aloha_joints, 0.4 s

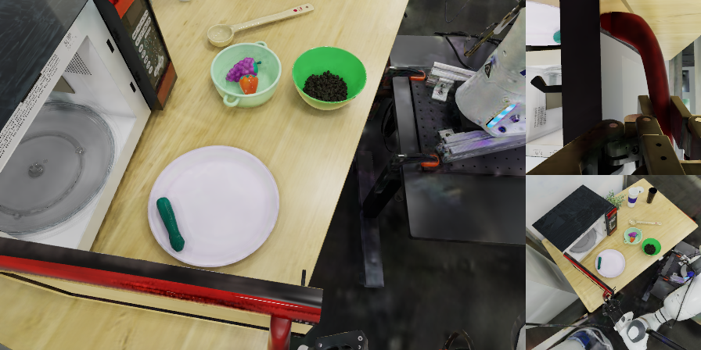R joints 69 41 2 -92 -75 102 131, 439 553 153, 86 -32 -39, 36 93 3, 17. Camera 464 547 637, 4 -45 -89, -100 -8 0
[1.209, 0.709, 0.027, -1.606, -1.306, 1.786, 2.294, 0.20]

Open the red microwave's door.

[1.219, 0.835, 0.031, -1.391, -1.254, 1.704, 2.184, 0.00]
